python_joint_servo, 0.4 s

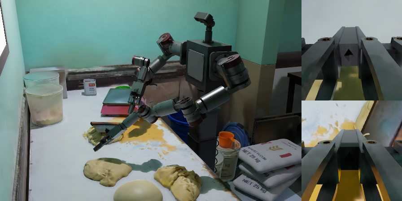R joints 144 -81 -112 -97 32 101 11, 435 -85 165, 46 39 -79, 64 -77 0, 0. L joints 26 84 0 -39 -27 32 -40, 704 145 67, 72 -23 -66, -58 -73 -37, 0. Camera 943 1674 907, -32 -88 -34, -94 35 0
right.servo_j([2.510, -1.412, -1.955, -1.689, 0.555, 1.758, 0.200])
right.gripper.move(0.000)
left.servo_j([0.454, 1.464, 0.007, -0.680, -0.469, 0.552, -0.701])
left.gripper.move(0.000)

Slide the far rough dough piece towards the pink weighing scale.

left.servo_j([0.463, 1.346, -0.162, -0.709, -0.579, 0.572, -0.857])
